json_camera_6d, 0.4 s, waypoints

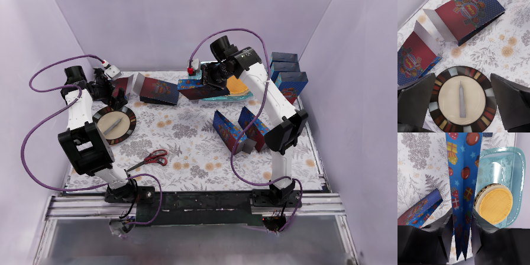R 50 -188 879, -49 11 86, 9 -98 17, 23. L -340 -161 936, 49 -29 82, 74 64 -21, 91. Camera 942, 1 -49 -87
{"right": {"position": [0.050, -0.188, 0.879], "rotation": [-0.866, -0.165, -0.472, 0.092, -0.980, 0.174], "gripper": 0.023}, "left": {"position": [-0.340, -0.161, 0.936], "rotation": [0.463, -0.710, -0.530, 0.738, 0.640, -0.212], "gripper": 0.091}}

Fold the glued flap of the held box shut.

{"right": {"position": [0.131, -0.196, 0.885], "rotation": [-0.946, -0.214, -0.243, 0.185, -0.973, 0.138], "gripper": 0.000}, "left": {"position": [-0.341, -0.162, 0.937], "rotation": [0.466, -0.710, -0.528, 0.742, 0.639, -0.205], "gripper": 0.091}}
